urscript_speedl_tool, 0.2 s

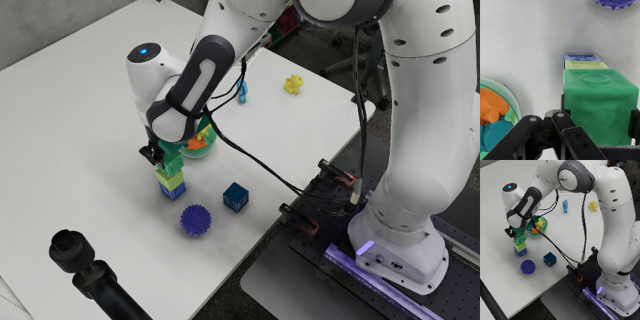R -191 794 611, 0 100 0, -65 -1 -76, 48. Camera 955, 0 79 61, 100 0 0

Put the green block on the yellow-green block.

speedl(in_tool([0.001, 0.000, 0.023, 0.00, 0.00, 0.00]), a=5)
rq_move(231)
